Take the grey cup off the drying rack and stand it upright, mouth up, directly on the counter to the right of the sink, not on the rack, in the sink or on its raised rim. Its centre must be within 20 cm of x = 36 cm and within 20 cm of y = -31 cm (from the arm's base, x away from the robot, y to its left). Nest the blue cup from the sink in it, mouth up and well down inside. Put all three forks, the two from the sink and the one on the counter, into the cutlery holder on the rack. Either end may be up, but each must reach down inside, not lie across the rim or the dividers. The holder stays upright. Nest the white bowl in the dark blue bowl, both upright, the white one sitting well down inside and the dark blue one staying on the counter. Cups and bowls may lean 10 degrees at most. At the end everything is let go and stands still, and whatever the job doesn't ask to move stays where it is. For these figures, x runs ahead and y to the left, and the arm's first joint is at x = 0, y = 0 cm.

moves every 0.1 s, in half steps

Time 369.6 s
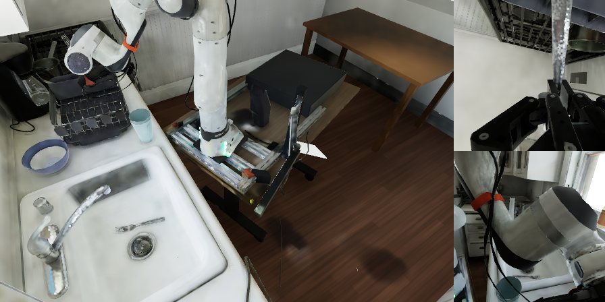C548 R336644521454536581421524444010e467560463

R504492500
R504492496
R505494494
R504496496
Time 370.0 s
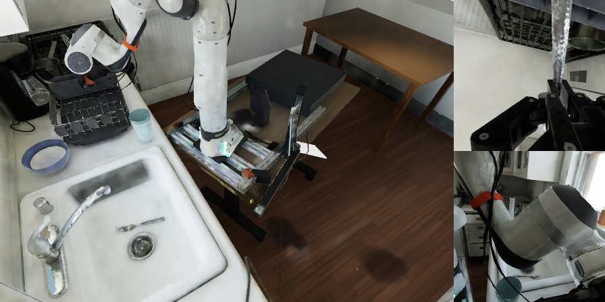C548 R336643521453536581421523444010e468560463

R506498499
R506502501
R506504501
R506504501
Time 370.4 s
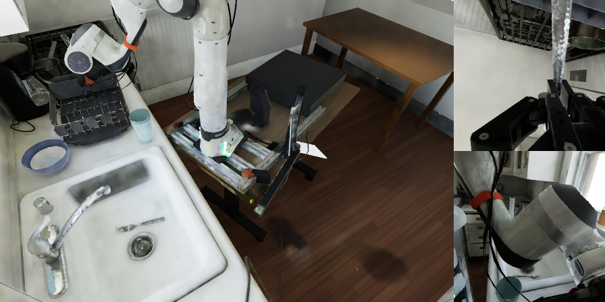C548 R336642521453536581421523444010e468560463

R506502501
R504500500
hold
hold
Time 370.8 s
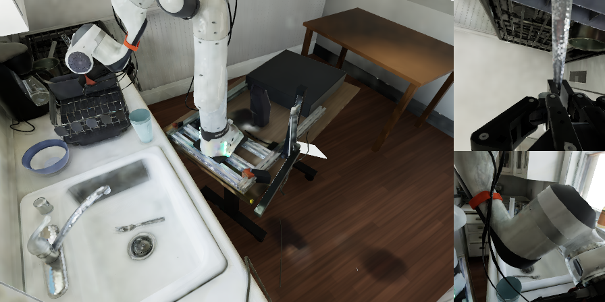C548 R337643521453536581421524444010e468560463

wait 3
R495502530497504506491
R488504559495508512491
R482504587492512517491
R475504572492508517491
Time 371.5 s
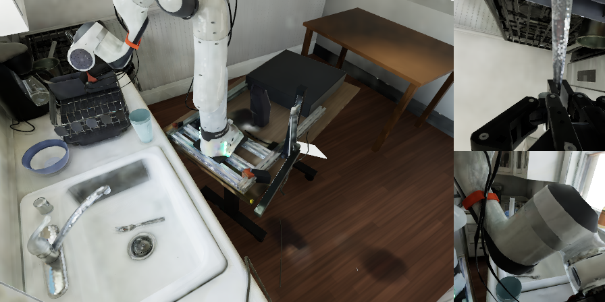C548 R338642528455535582418521447010e468560464

R465508577492508517491
R456512578492508519491
R451514590492510523491
R455514572492508519491
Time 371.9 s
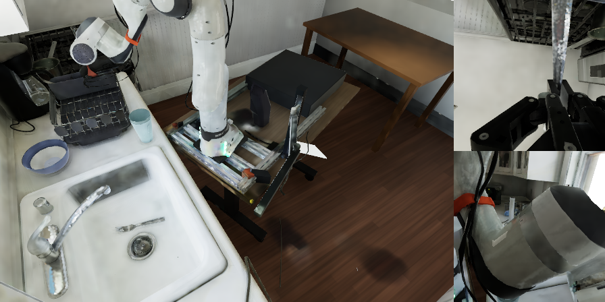C548 R337642539457535583414513450010e464561466

R455516576492508519491
R452514580492508519491
R456512566494506518491
R458512556495506516491
